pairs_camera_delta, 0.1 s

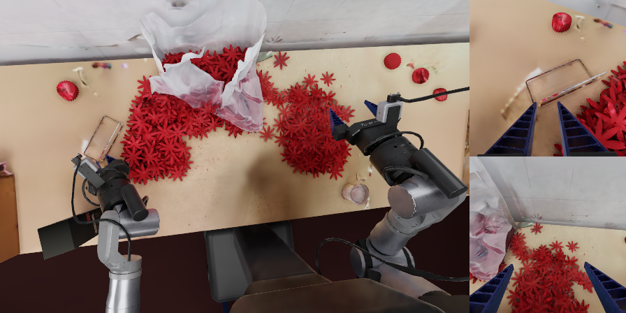R 305 -131 684, -27 -77 58, 96 -24 13, 103. L -404 11 784, -57 -55 61, 76 -64 13, 32. Camera 892, 10 -5 -99

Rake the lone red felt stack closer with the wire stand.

L: position x=-7 y=+9 z=+8 rotation rx=-0.5 ry=-0.7 rz=+4.5 grip=-1
